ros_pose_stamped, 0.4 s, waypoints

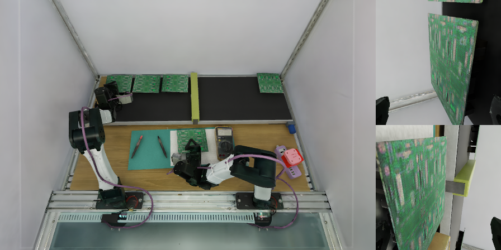R 230 -12 64, 94 8 -34, 33 5 94, 88. L 549 393 105, 94 3 -35, -35 -2 -94, 86. Camera -164 7 950, 51 0 -86, 0 -100 0
right_pose: {position: {x: 0.2304, y: -0.0116, z: 0.0642}, orientation: {x: 0.547, y: 0.607, z: 0.419, w: 0.395}}
right_gripper: {position: 0.0878}
left_pose: {position: {x: 0.5490, y: 0.3934, z: 0.1054}, orientation: {x: -0.593, y: 0.568, z: -0.399, w: 0.409}}
left_gripper: {position: 0.0857}

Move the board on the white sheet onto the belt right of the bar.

right_pose: {position: {x: 0.2319, y: -0.0106, z: 0.0632}, orientation: {x: 0.547, y: 0.606, z: 0.422, w: 0.394}}
right_gripper: {position: 0.0886}
left_pose: {position: {x: 0.5485, y: 0.3935, z: 0.1059}, orientation: {x: -0.593, y: 0.568, z: -0.398, w: 0.410}}
left_gripper: {position: 0.0856}
